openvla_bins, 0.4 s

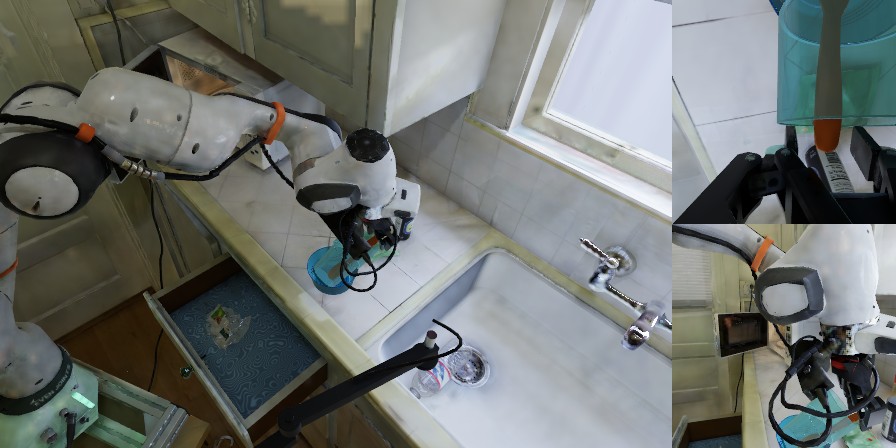R 96 31 981, 14 46 88, -55 -70 45, 45. Camera 827, 1 -70 -72

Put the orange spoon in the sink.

129 128 128 128 128 128 6
